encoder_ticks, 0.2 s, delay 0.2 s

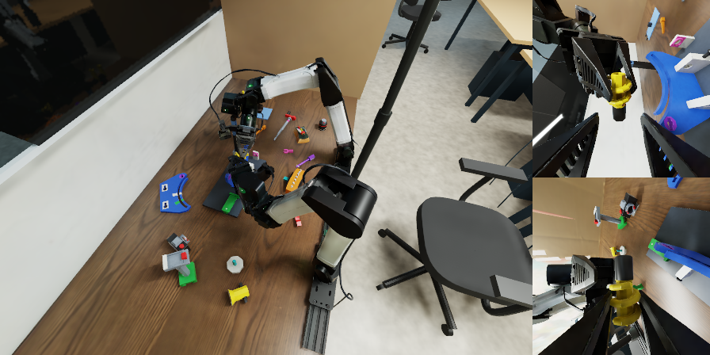R joints 15 115 98 -62 -60 1, 365 0 198, -14 85 -51, 27 -46 -85, 34. L joints -16 91 32 54 37 88, 370 44 196, 61 -79 -7, -11 1 -99, 54. Camera 117 508 782, 19 -59 -79, -95 -31 0
2217,3361,3166,1343,1371,2060,34,1870,3085,2409,2668,2466,3046,54

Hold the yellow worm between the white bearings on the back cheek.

2217,3361,3166,1343,1371,2060,22,1851,3120,2443,2676,2429,3031,55
